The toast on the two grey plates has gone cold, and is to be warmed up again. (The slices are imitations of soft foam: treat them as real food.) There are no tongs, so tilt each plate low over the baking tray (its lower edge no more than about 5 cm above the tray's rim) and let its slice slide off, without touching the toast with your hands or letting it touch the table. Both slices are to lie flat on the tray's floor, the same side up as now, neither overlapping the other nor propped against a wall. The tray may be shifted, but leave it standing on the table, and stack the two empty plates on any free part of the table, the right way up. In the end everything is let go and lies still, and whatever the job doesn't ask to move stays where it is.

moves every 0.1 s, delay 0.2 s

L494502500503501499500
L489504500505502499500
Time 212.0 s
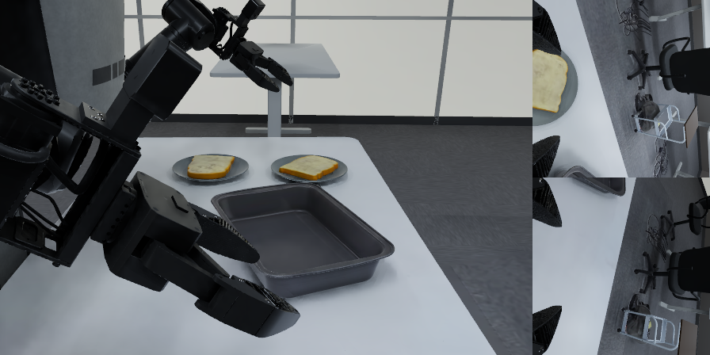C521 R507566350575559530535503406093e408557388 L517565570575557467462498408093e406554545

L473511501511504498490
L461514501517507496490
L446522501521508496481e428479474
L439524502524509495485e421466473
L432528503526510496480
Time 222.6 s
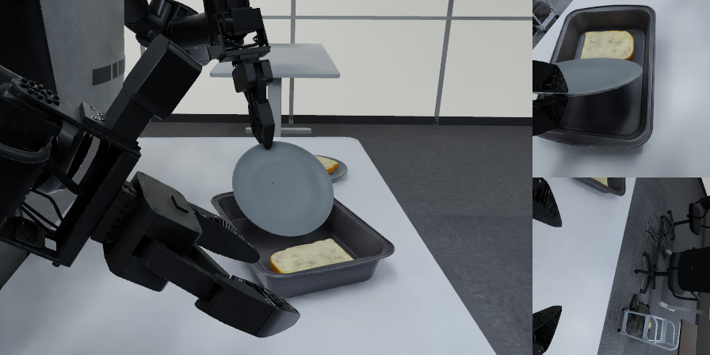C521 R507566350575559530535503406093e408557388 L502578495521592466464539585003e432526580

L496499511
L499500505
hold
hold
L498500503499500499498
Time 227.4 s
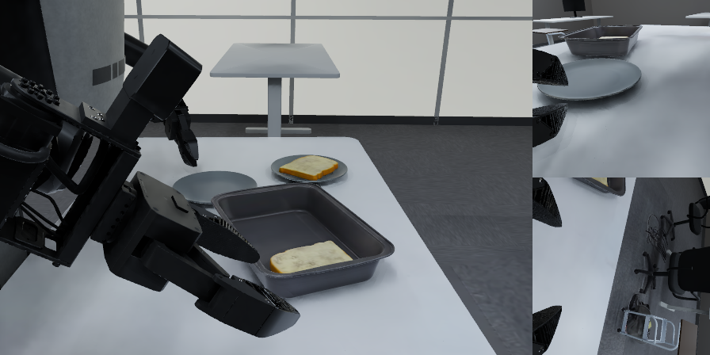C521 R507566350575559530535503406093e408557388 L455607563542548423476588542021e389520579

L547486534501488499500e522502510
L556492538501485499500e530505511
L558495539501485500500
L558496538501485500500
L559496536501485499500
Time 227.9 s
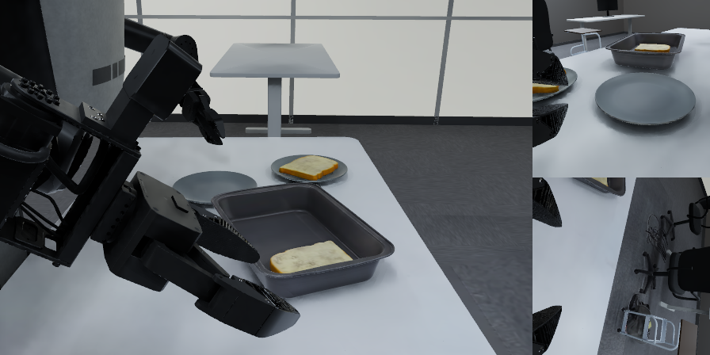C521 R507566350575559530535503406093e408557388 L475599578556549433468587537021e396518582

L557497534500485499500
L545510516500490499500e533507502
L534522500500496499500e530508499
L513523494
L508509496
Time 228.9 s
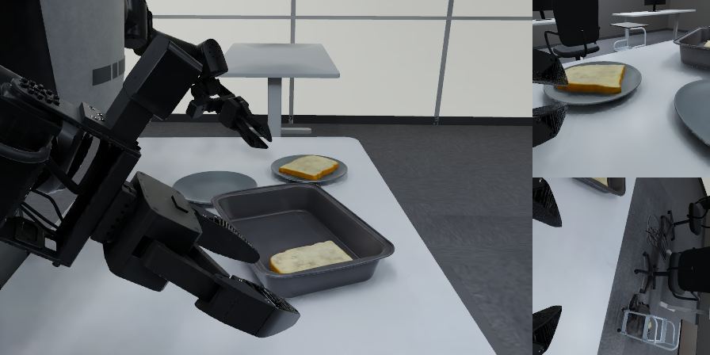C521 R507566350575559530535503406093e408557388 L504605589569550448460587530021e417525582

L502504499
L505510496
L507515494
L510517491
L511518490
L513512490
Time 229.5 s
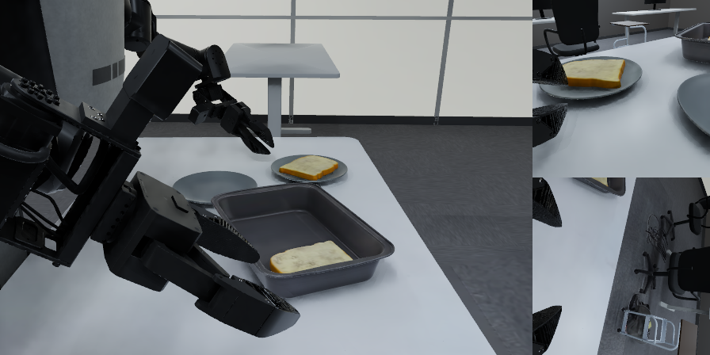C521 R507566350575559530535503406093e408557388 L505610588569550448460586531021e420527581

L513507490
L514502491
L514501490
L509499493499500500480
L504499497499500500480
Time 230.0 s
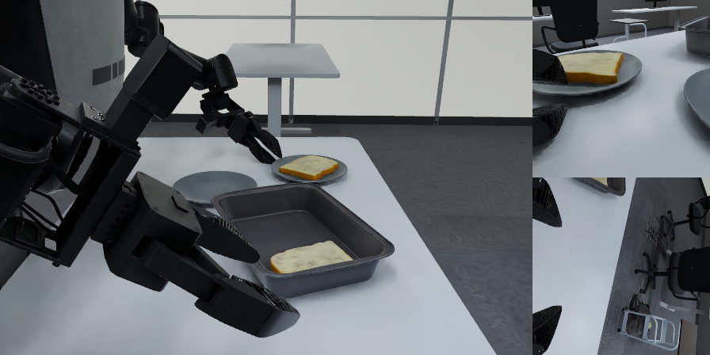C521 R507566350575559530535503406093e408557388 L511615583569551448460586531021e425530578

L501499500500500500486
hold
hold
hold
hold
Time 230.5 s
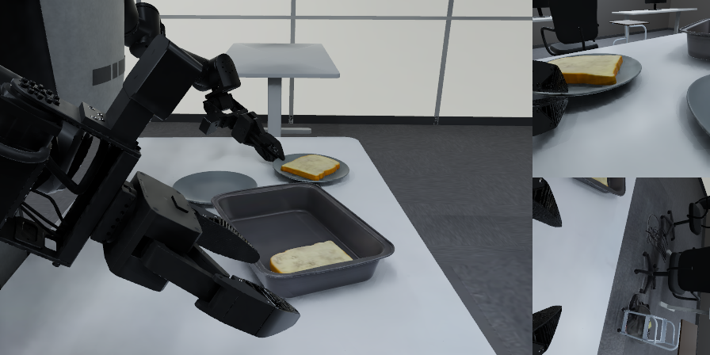C521 R507566350575559530535503406093e408557388 L513615582569550448460587530003e425531578

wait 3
L499499501500500499498
L499498501
L499488499497500496498
L499477498495500493498
L495467490496503494498
L494460481498505496498
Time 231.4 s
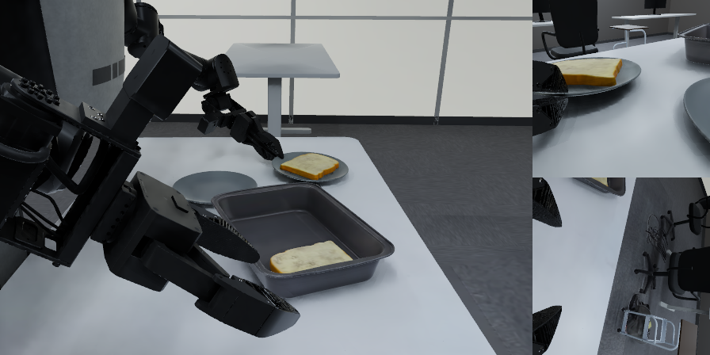C521 R507566350575559530535503406093e408557388 L512612581571546447463589528003e423531578

L491461473500508498498
L489464467501509499498
L486474458501510500498
L484481453501512499498
L481489447501513500498e480493500
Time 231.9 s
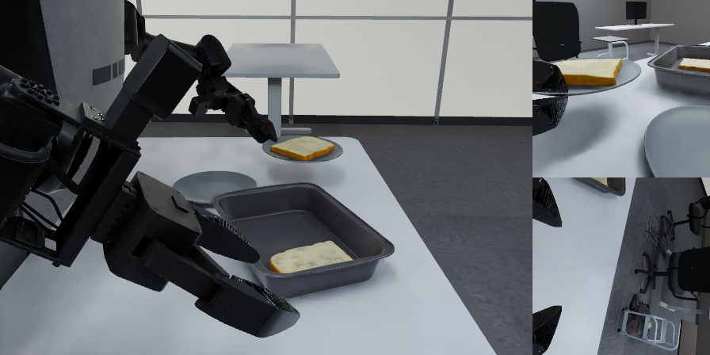C521 R507566350575559530535503406093e408557388 L507597569565545438468590531003e410529579

L481492444501514500498e483491502
L477496442502515501498
L478495442501515501498
L482493447500513500498
L484494453500511501498
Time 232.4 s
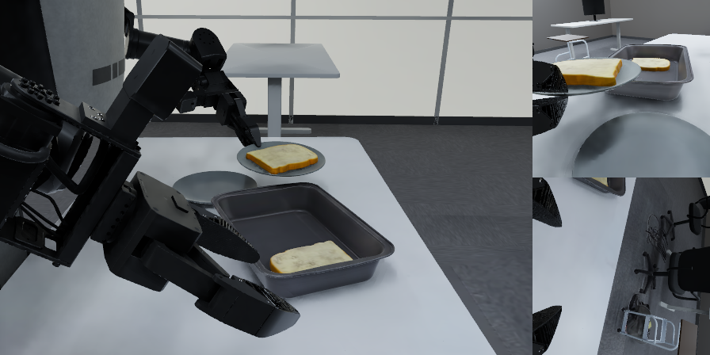C521 R507566350575559530535503406093e408557388 L496593543548548427475588541003e401527579

L490495467500508500498e499495503
L494495478499505500498e501493505
L497497490
L499498495
L501498499
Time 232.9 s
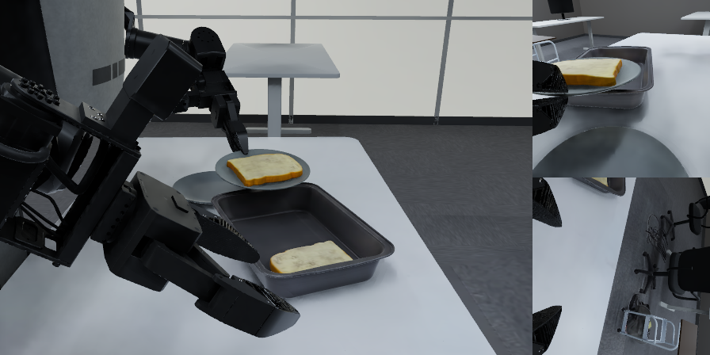C521 R507566350575559530535503406093e408557388 L489592527536550421479587545003e399526579

L502497499
L502497499
L501497499
L501497499
L501498499
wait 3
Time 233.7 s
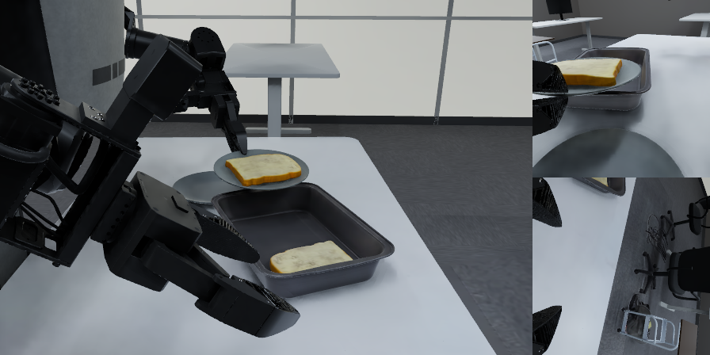C521 R507566350575559530535503406093e408557388 L489592526536549421480587545003e399526579

hold
L500499500501500500498
L500498499503500501498
L499497498507500503498
L498496497510501504498
L496494496512501505498
L496494495514500506498
L496493494514501506498
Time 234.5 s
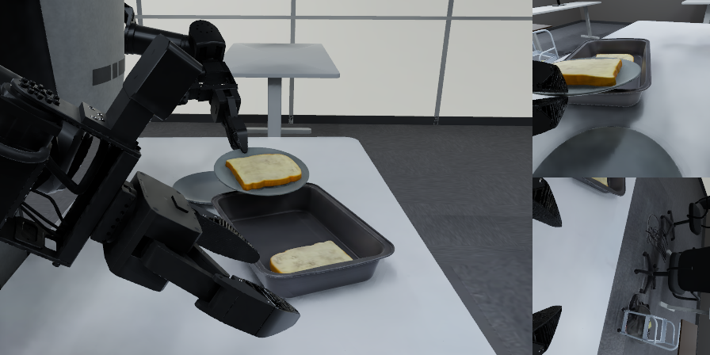C521 R507566350575559530535503406093e408557388 L489590525534559427476580554003e398523580

L496492493514501505498
L498491492513501505498
L498490490511501505498
L500490491510501504498
L501490490509501504498
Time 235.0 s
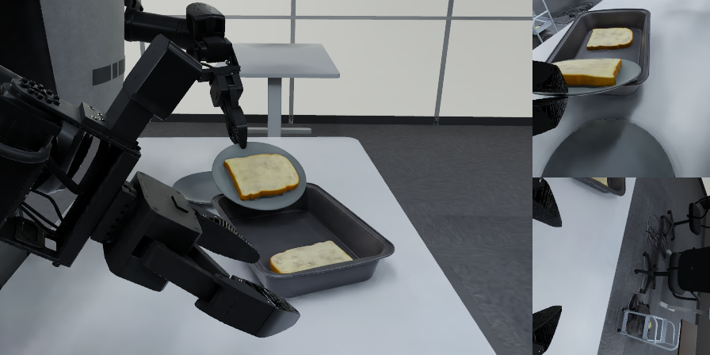C521 R507566350575559530535503406093e408557388 L489587523528578444469562572003e399517584

L502490490509501504498
L502490490510502504498
L502490490509502504498
L502490491508501503498
L500493494506501502498
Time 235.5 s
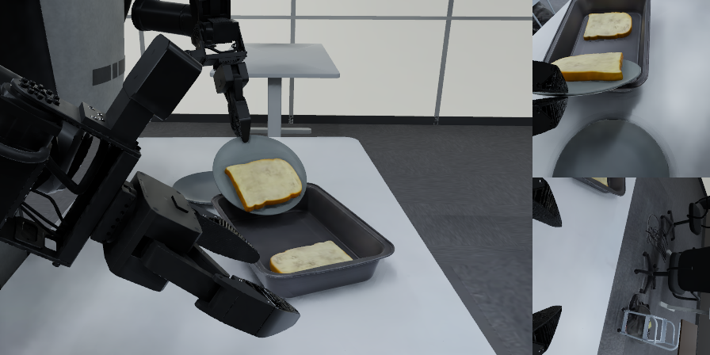C521 R507566350575559530535503406093e408557388 L490582519522588458465547581003e406511588

L499496496504501501498
L498497504
L496496508502500501498
L495496513
L494496515
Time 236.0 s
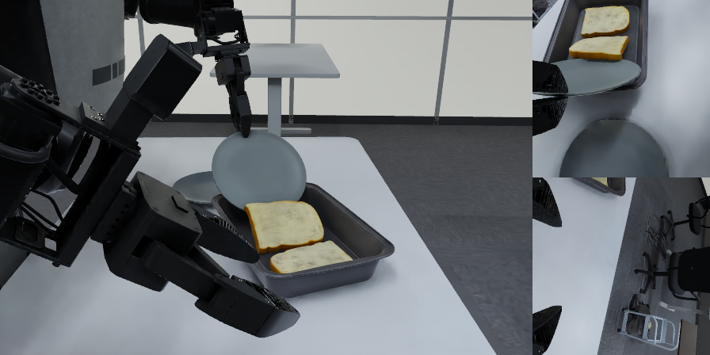C521 R507566350575559530535503406093e408557388 L490578517519592465465540585003e411508590

L494494516
L495492516
L496491515
L496490515
L496490514
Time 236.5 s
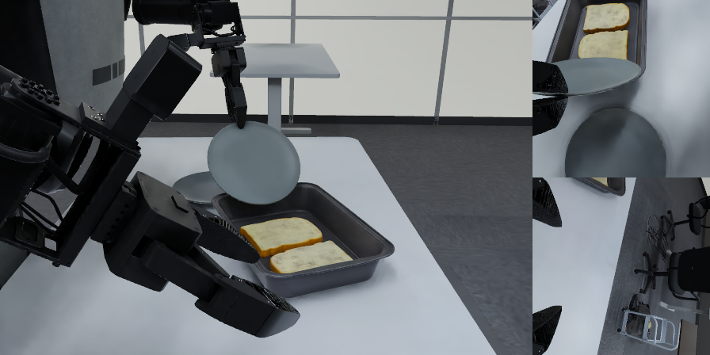C521 R507566350575559530535503406093e408557388 L487575523519592465465539585003e406510589

L496490514
L497495510
L499499506
L499501503
L499501502
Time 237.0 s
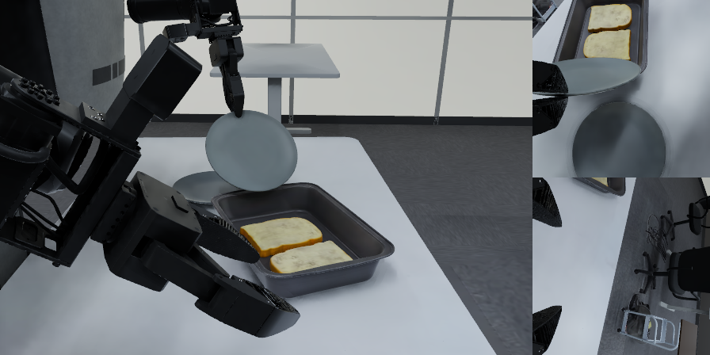C521 R507566350575559530535503406093e408557388 L486570528519592465465539585003e402510588

L499502502
L499502502
L499501501
hold
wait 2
L499501503499500500498
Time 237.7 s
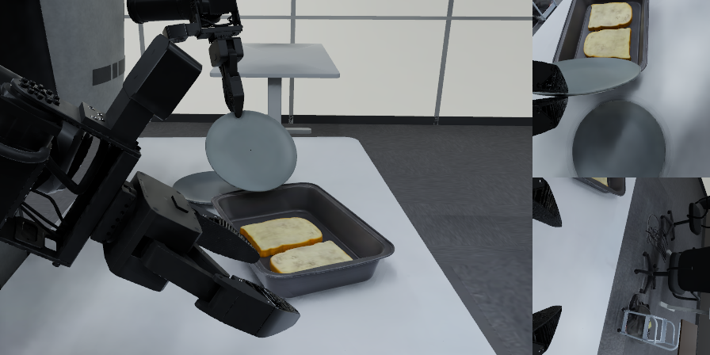C521 R507566350575559530535503406093e408557388 L486571529519592466464539585003e401511587

L498501505497500499498
L493503517489500495498
L489506528482500492498
L481517539478496491498
L475523538476495490498
L468533534476494490498
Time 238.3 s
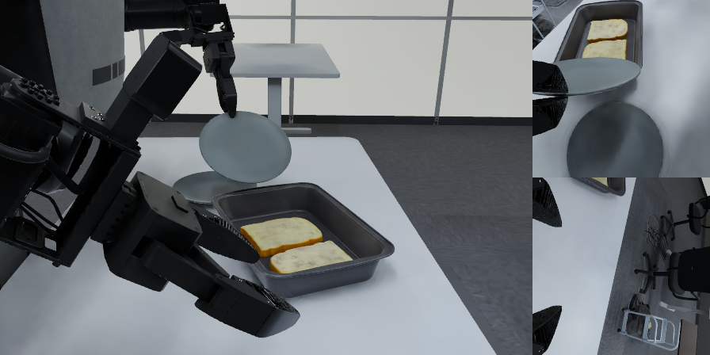C521 R507566350575559530535503406093e408557388 L481573536524582449471557577003e394516583

L467537530476493489498
L460542530476495489498e477483498
L448552535472495488498e482474507
L448562532476497490498e491480509
L447569526481500491498e502489509
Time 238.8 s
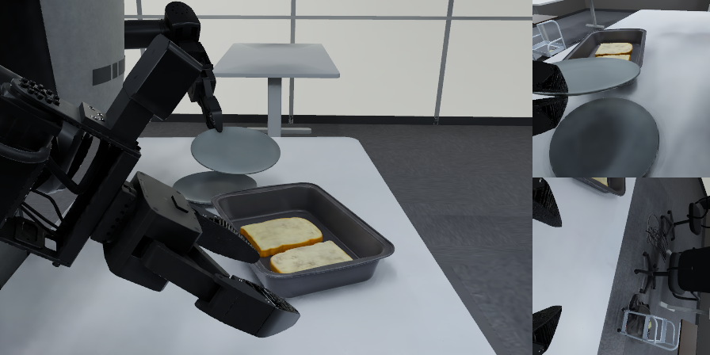C521 R507566350575559530535503406093e408557388 L474585546538561430474579555003e387525574

L449564518487504494498e507496507
L454556508492506497498e510503504
L468539500497506500498
L489520497500502503498
L504504500501500500514
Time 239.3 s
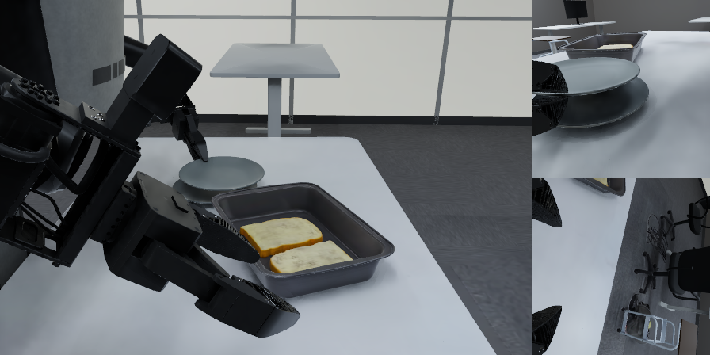C521 R507566350575559530535503406093e408557388 L461608554543546422478589540003e387523575

L503501501501500500512
L502500500500500500510
L502499500
L502499500
hold
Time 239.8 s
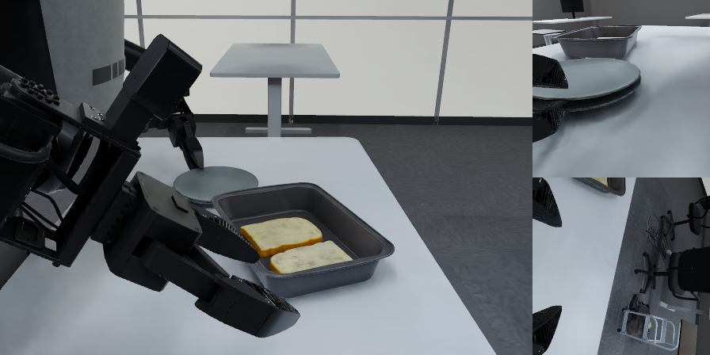C521 R507566350575559530535503406093e408557388 L460611554542547422477588542014e388524575

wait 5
L499499501
L498499502
L495500507
L493500512
L490497516
L489494517
L490480517
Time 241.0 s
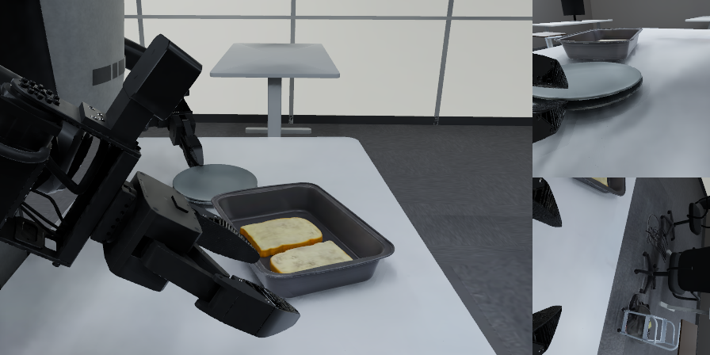C521 R507566350575559530535503406093e408557388 L459610556542546422478589540014e388523576

L491467515
L492457513501501500529
L492454513501501500529
L493457512502500500540
L494461511502500500540e489470505
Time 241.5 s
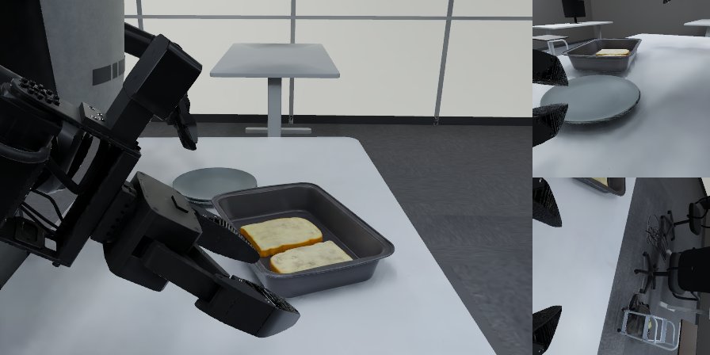C521 R507566350575559530535503406093e408557388 L455596563542546422477589540027e384514579

L495477507501500500540e494477505
L495491505502501501535
L497498501501501500522
L499499501500500500511
hold
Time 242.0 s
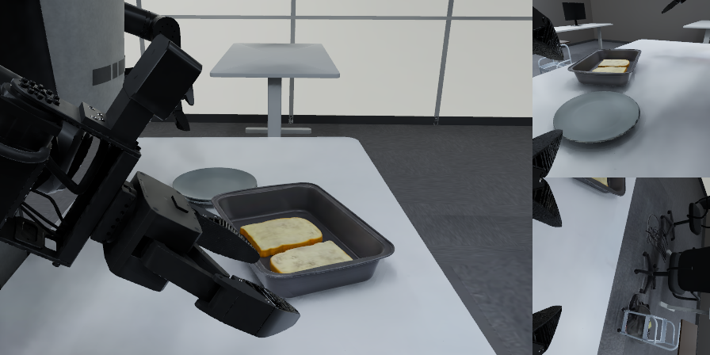C521 R507566350575559530535503406093e408557388 L454582567542547422478588541086e381504581

L498501501
hold
hold
hold
hold
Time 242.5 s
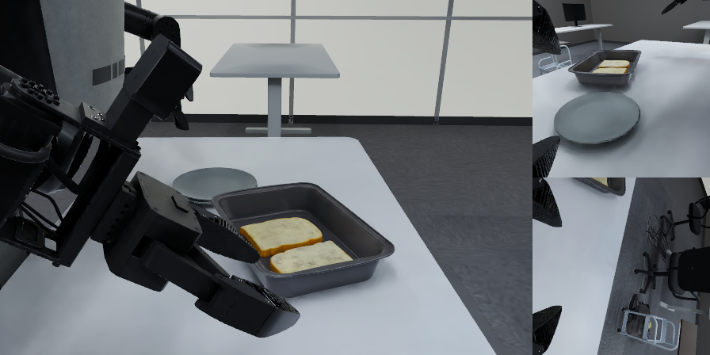C521 R507566350575559530535503406093e408557388 L454582567542546422478589541093e381504581

hold
hold
hold
hold
hold
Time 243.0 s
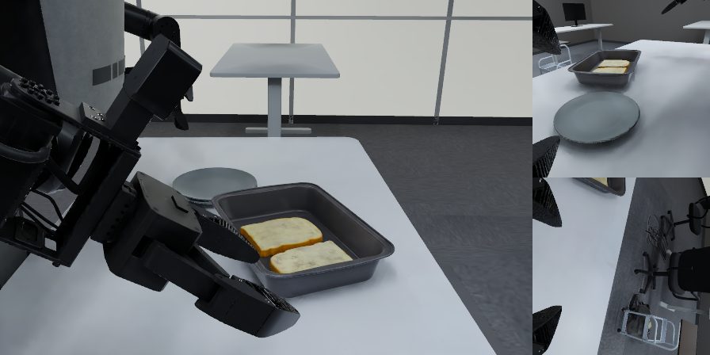C521 R507566350575559530535503406093e408557388 L453582567542546422478589541093e381504581

hold
hold
hold
hold
hold
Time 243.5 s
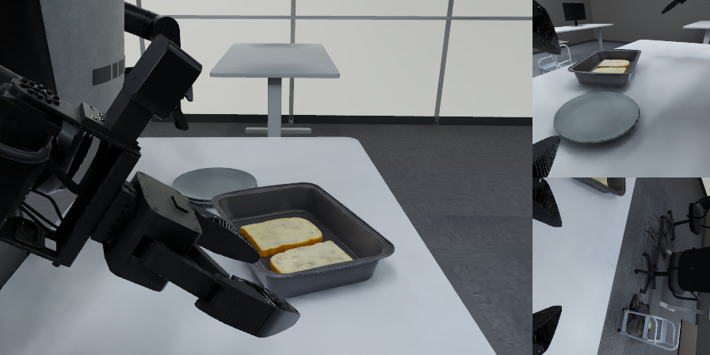C521 R507566350575559530535503406093e408557388 L453582567542547422478588541093e381504581

done
